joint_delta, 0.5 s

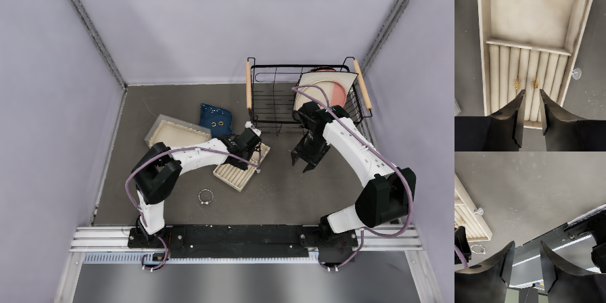R joints 18 83 72 -78 2 60, 213 -212 157, 2 -3 -100, -68 -74 1, 38. L joints -53 108 74 -29 -13 -21, 275 -8 55, 42 -21 -88, -47 -88 -1, 22. Camera -160 18 946, 48 3 -88, 0 -100 -3

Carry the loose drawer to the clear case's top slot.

R500500500500500500499 L464508615361346228503
